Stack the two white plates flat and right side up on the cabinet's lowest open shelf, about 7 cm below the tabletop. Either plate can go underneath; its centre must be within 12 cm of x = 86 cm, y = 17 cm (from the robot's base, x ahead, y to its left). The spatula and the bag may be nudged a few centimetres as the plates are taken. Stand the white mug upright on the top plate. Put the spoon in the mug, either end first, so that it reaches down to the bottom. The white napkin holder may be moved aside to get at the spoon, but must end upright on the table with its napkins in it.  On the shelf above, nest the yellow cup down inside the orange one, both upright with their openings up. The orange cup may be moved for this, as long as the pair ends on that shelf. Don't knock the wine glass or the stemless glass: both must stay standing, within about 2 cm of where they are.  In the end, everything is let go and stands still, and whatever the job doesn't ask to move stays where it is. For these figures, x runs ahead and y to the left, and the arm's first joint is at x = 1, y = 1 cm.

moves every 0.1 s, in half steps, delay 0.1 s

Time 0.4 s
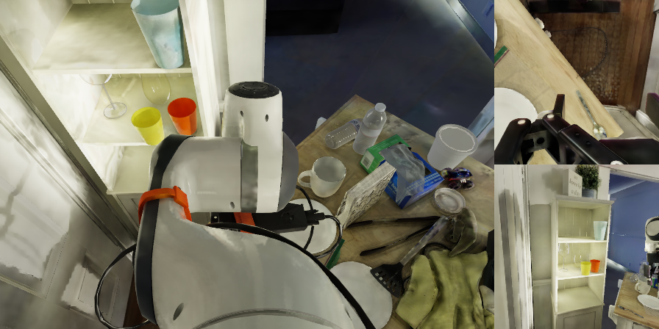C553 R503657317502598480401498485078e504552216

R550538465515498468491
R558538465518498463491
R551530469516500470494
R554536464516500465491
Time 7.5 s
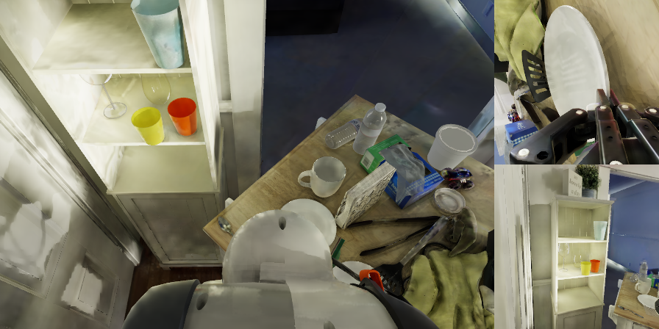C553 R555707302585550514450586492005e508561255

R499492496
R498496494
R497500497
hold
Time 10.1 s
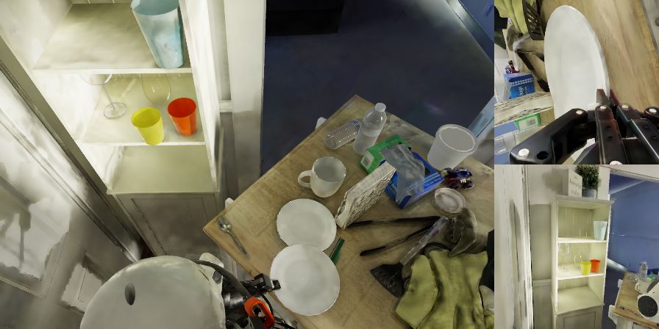C553 R520696307581551528451586484005e494556241

R421500548499478496495
R434502542499482496495
R430504543499482496495
R426506546499480496495
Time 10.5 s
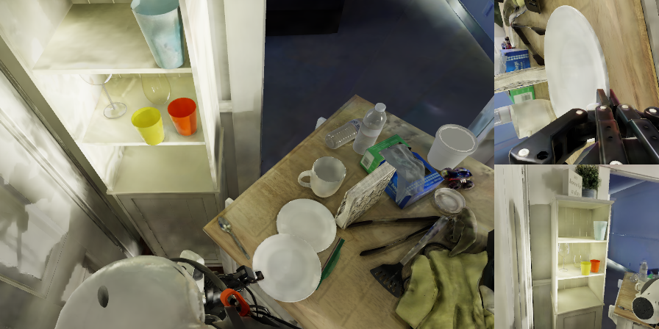C553 R509695312578551536453586480005e492556242

R418506553499478496495
R433506546499482496495
R430506549501480496495
R424508553501478496495
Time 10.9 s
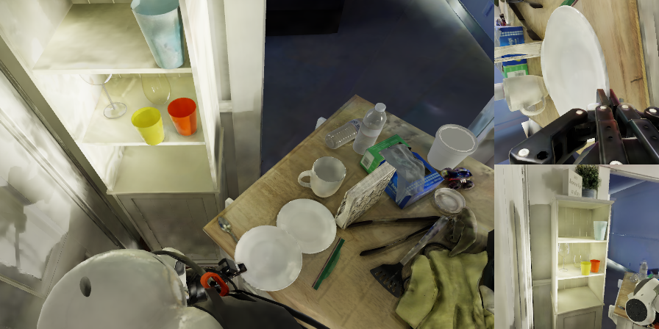C553 R499695317575551542455586476005e490557245

R416508558501474496495
R430508549501478496495
R426508551501478496495
R423508554501478497495
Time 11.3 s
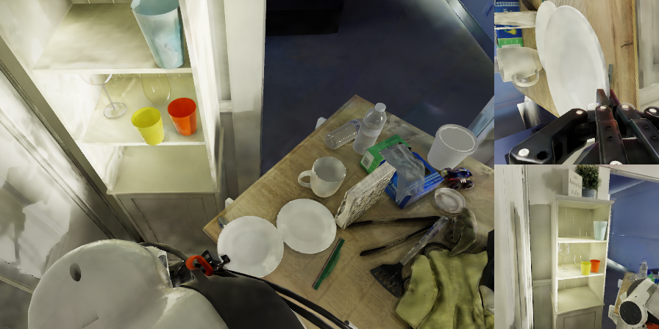C553 R489695323571550549459586471005e488559248

R414508559501474497495
R428506550501480497495
R426508551501480497495
R422508552503478497495
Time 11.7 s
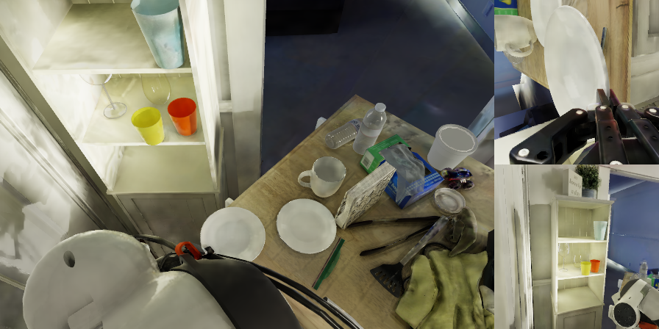C553 R478695328565551556462586467005e487561252

R411508557503474497495
R427508548501480497495
R423508549501480497495
R420508552501478497495
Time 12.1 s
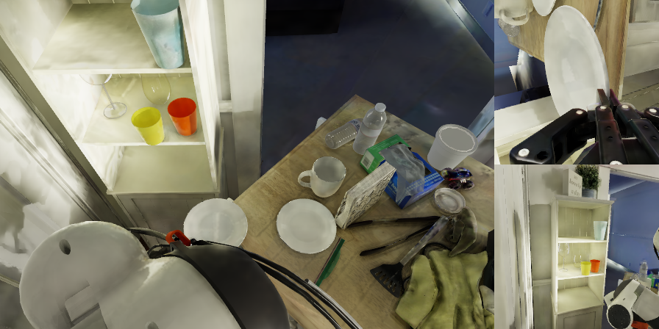C553 R467695334559550563465586464005e485563255

R409508558503474497495
R427510548503480497495
R426514551501480497495
R423516556501478497495
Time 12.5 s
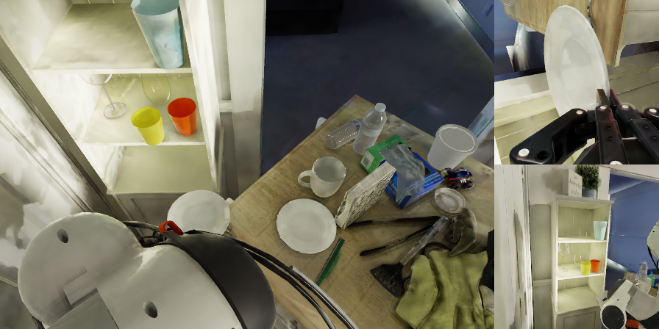C553 R457695339553550569470587461005e483565258

R413516563501476497495
R429516554502480499495
R433526561502480499495
R436534569500480500495
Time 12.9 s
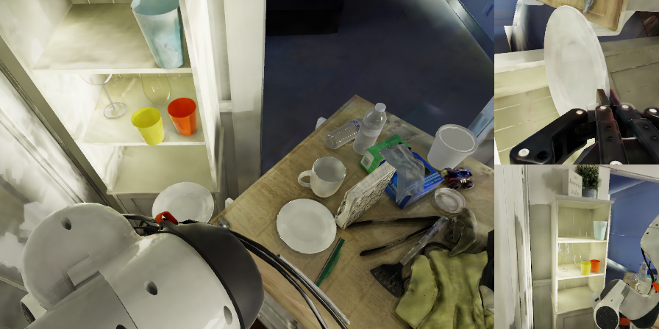C553 R447696346546549574475587458005e481568262

R431542580500478500495
R444540568500482500495
R449550573498482501495
R453558578499480503495
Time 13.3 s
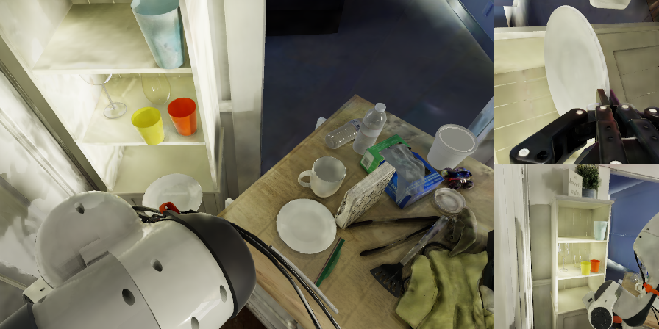C553 R439699354540548578479588457005e479573268

R452564586499478503495
R462556573499484503495
R465560574499484503495
R462562579499484503495
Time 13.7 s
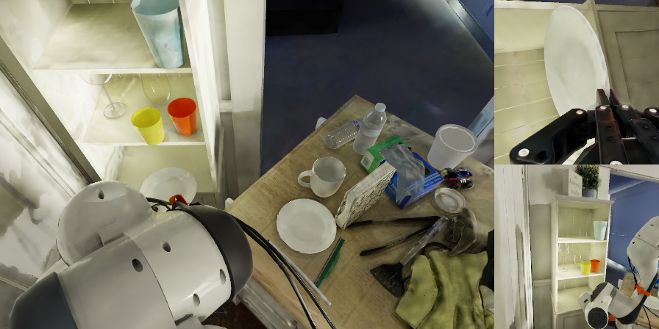C553 R435705363534548581482588455005e478579274

R461566588499480503495
R470554570498486501495
R473556575498488501495
R475556579499488503495
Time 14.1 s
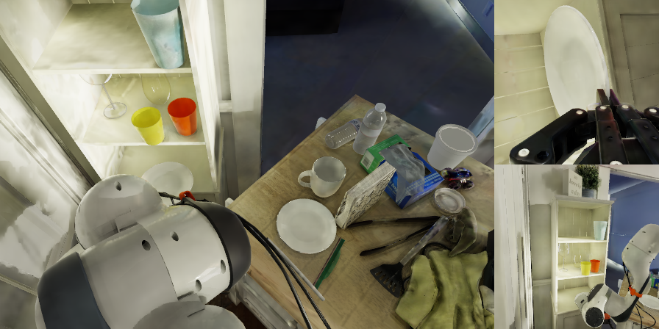C553 R432710373529549583485587454005e478586280

R475550573499488503495
R479552580499492503495
R483552581499494503495
R486544567501494502495
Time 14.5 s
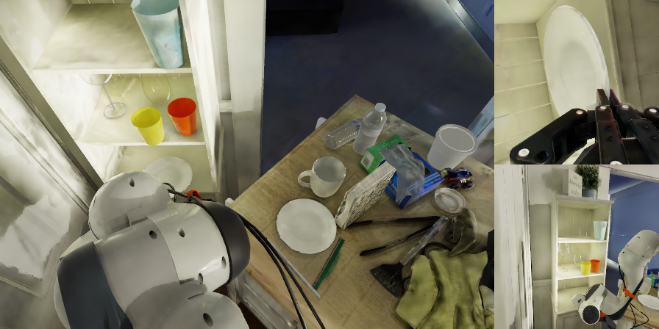C553 R430715382526549583487587453005e477593284

R486542563501494502495
R488540556
R489538552
R490534549
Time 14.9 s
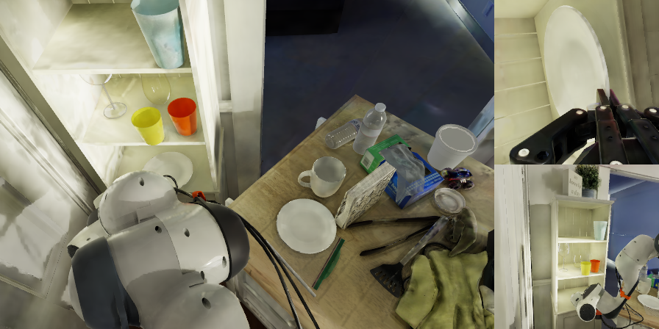C553 R429718390526549583487587453005e477598288

R491530537
R491532530
R491534524
R493536523
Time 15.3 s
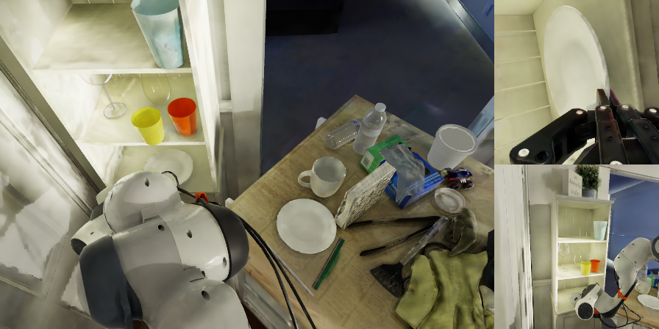C553 R429720394526549583487587453005e476602289

R494536521
R495536518
R495536516
R495532512
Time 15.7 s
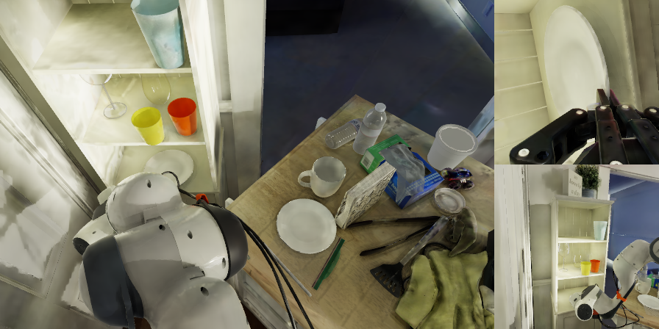C553 R429723395526549583487587453005e476604290

R495526512
R495522510
R495518512
R495518512
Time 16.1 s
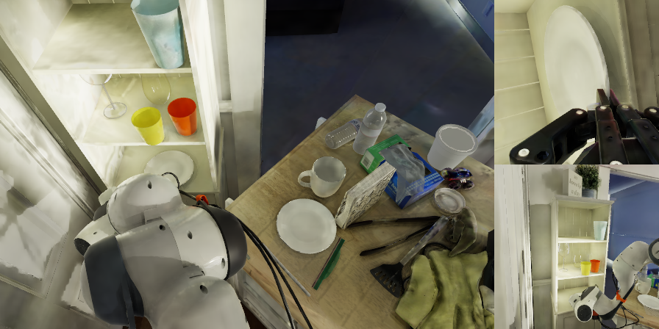C553 R428724395526549583487587453005e476606291

R497518511
R499518509
R499514504
R499508503
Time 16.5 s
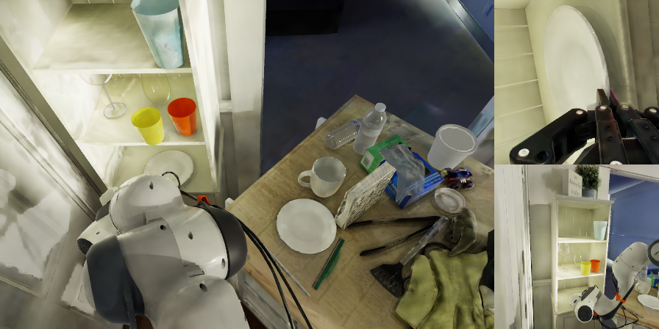C553 R428726396524549584488587452005e476607291

hold
hold
hold
hold
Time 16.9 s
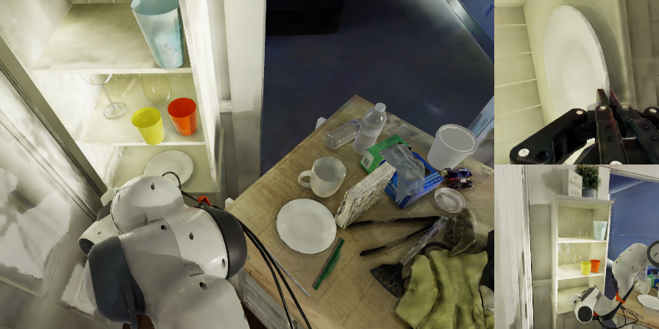C553 R428726397524549584488587452005e476608291

hold
hold
hold
hold
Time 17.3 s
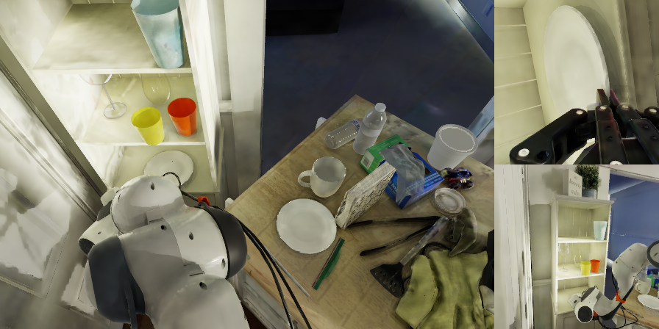C553 R428726397524549584487587453005e476608291

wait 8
R501498497500500500514
hold
R502496499500500500505
R502496499500500500495
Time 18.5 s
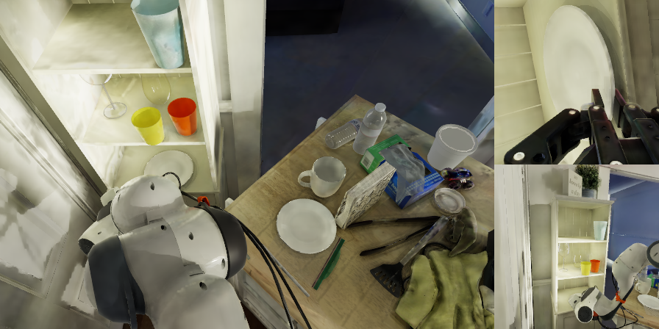C553 R428726397524549584487587453017e476608291

R501494491498500501494
R499490484
R495480470
R491470457
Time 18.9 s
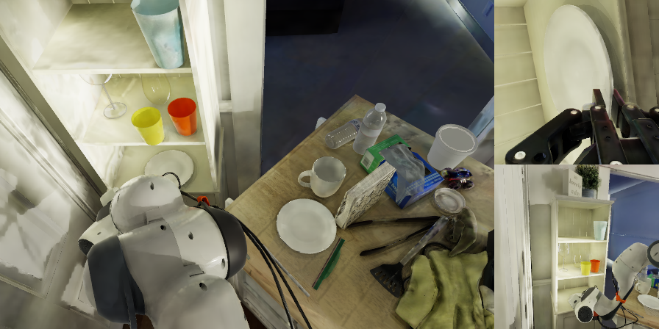C553 R427726396523549584487587453013e476607291

R487446433
R487426412499504498500
R514412393499520498500
R544406379499532498500
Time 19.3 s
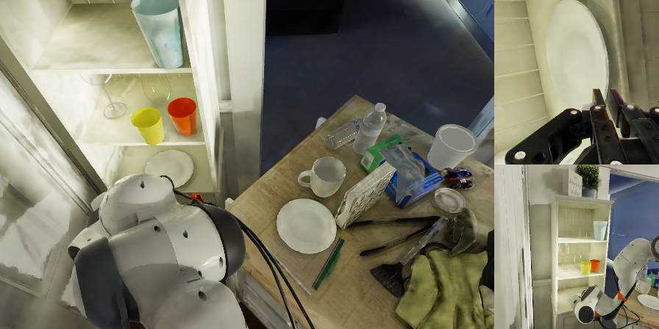C553 R424720389522550584487587452013e475600288

R568416389499540498506
R582428401499540498506
R586442414499540496500
R587450422499540498500
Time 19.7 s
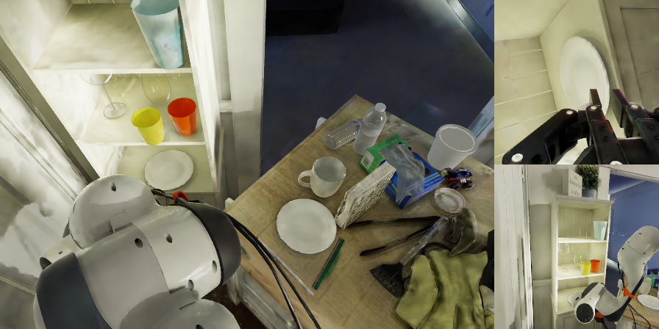C553 R430709374536549579479587455019e475588280

R583454424499542498500
R575456426497540499500
R576456428497540499505
R579458431497542499505
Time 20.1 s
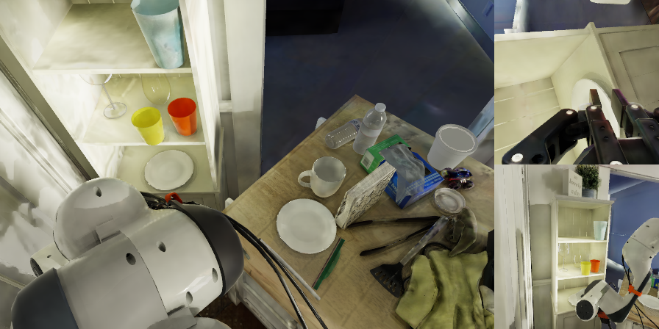C553 R441703365551549571471587460020e476581275

R577462438497538499500
R584470446498540501500
R590478453496542501500
R586484460496540501500
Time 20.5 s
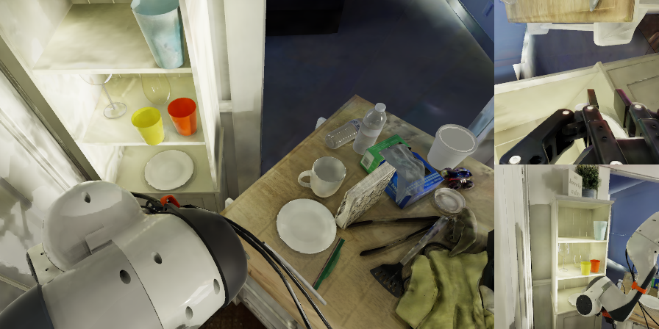C553 R452697357563548561465588467024e477576271

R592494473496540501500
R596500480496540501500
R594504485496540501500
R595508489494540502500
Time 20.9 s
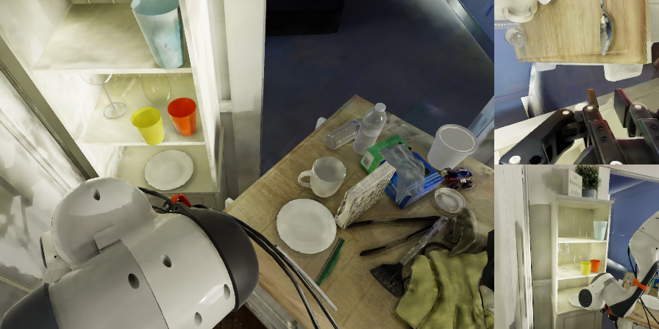C553 R466696354573548548459588475024e480575271

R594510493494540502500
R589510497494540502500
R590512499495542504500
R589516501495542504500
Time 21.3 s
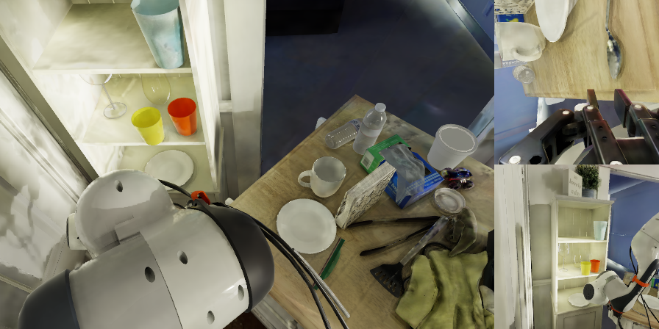C553 R481696354581548534455588482024e483575272

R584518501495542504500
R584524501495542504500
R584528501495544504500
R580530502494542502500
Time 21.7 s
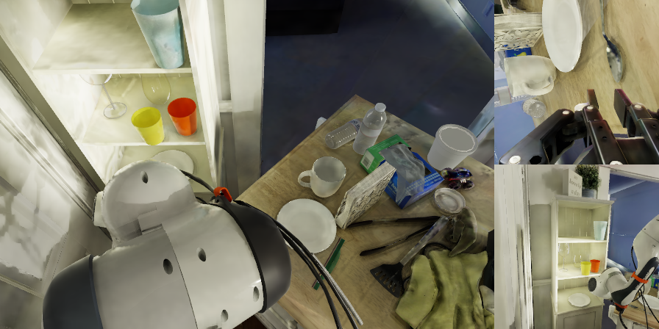C553 R496696354585549519452587492024e487576274

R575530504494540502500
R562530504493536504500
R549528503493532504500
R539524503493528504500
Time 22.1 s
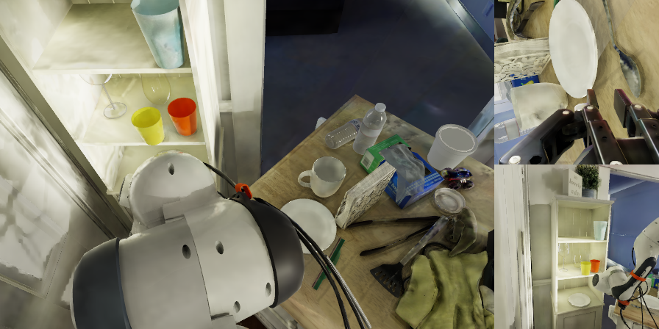C553 R508698355587548505451587500024e490578277

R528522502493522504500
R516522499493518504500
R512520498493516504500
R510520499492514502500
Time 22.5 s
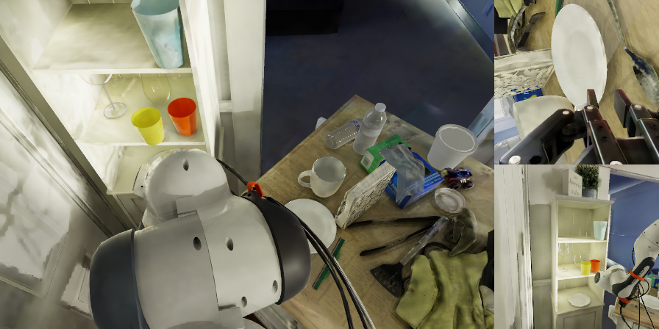C553 R514699355587549498451587504024e492580279

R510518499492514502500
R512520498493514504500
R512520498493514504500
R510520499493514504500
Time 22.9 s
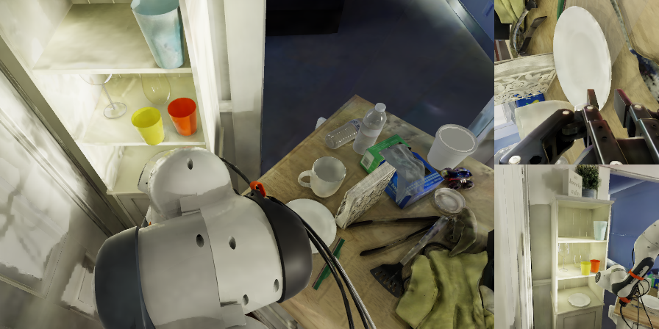C553 R517699355587549495452587506024e492581280

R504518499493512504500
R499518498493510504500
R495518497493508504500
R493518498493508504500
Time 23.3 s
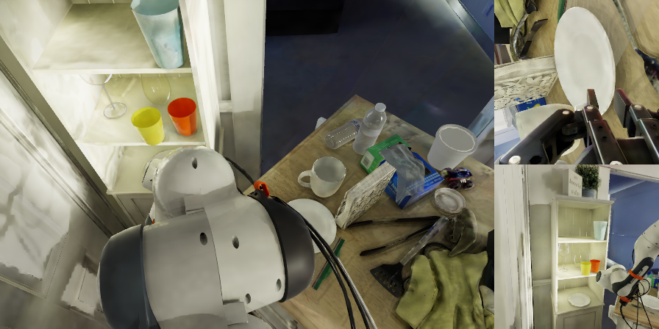C553 R519699355587549493452587508024e493582281

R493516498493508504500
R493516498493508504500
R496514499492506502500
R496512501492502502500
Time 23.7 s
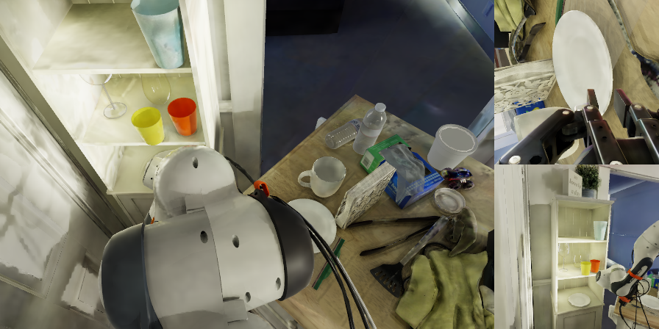C553 R518700355586549490451587508024e493583282

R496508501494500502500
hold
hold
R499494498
